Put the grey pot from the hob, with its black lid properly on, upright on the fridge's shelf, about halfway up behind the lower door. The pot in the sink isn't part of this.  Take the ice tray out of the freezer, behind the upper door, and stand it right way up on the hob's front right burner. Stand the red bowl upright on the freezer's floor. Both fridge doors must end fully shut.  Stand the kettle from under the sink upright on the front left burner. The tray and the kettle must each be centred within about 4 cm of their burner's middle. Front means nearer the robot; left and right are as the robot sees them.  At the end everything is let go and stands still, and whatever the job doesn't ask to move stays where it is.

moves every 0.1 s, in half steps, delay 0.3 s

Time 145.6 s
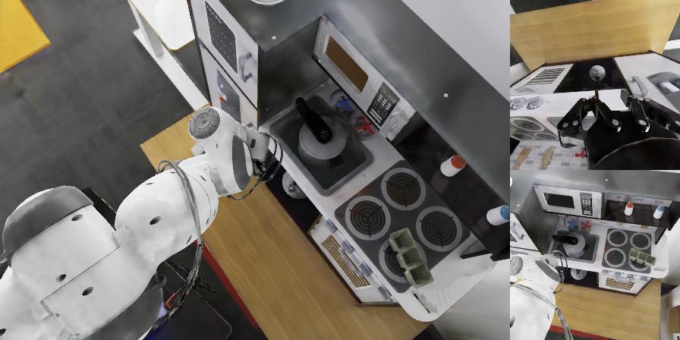C572 R502771344531594513451504587054e448632260

R508660508508506477500
R518658511509506465500
R525658515513506458500
R527648523515506450500
R525640531517504449500
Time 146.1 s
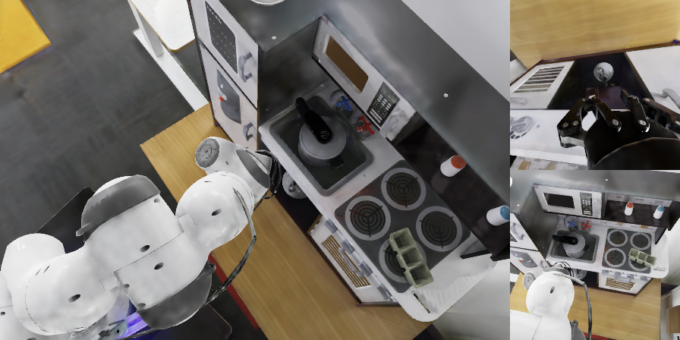C572 R511796341544589514455508589054e462649267

R516622535519502451500
R507606537517500457500
R492586531516498469500
R483570527514498477500
R470552519511498488500e496550540
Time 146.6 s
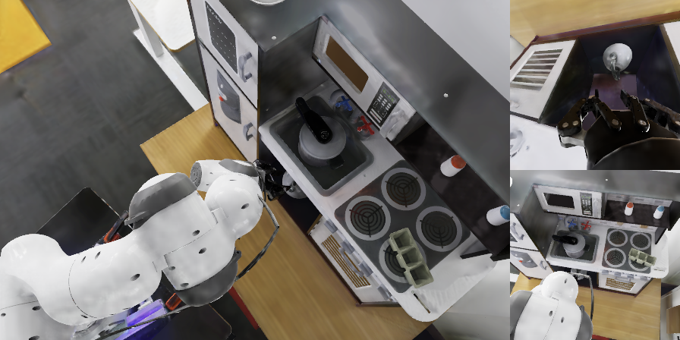C572 R525814343573566517462519590054e471668275

R462542513509498496500e495532530
R454534511508498500500
R450530510508496502500
R447532505507498504500
R446532501507498506500
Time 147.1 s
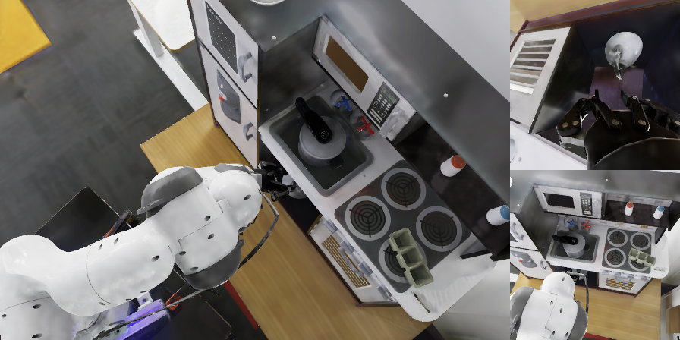C572 R530821345582554518465522591054e472679281

R451530500507498504500
R463520499
R480508499
R494500500
R502494500
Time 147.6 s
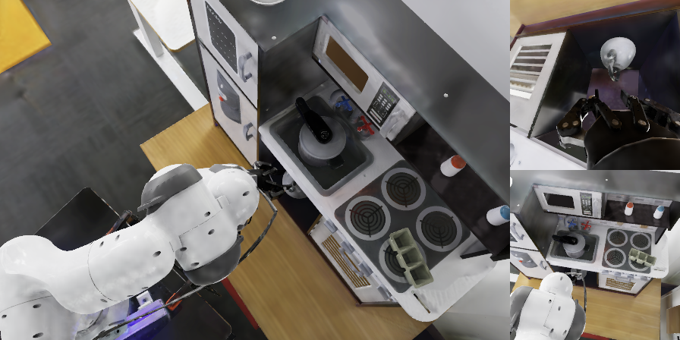C572 R525824346581555521464519591054e471680282

R504492501
R504492501
R504494501
R504494501
R502496500
hold
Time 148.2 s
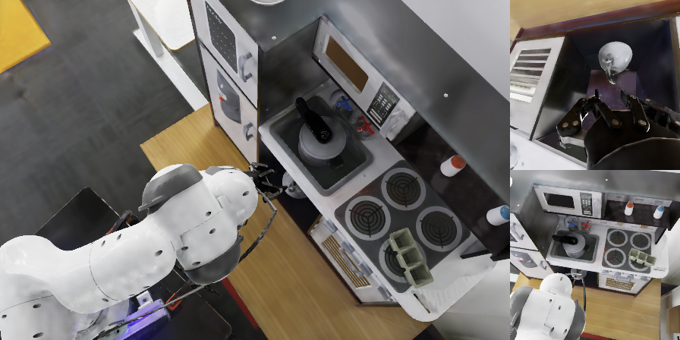C572 R523825346581555521464518592054e471681283

hold
hold
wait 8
R513510507
R525518515
R543532525
